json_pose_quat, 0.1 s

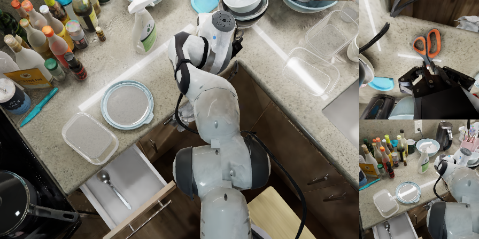R 658 -447 15, 24 4 -97, -19 98 0, 23. Camera 221 -22 1258, 22 -17 -96, -62 -78 0
{"arm": {"position": [0.658, -0.447, 0.015], "rotation": [0.121, -0.095, 0.988, 0.010], "gripper": 0.023}}

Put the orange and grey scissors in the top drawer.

{"arm": {"position": [0.655, -0.445, 0.016], "rotation": [0.118, -0.095, 0.988, 0.012], "gripper": 0.000}}
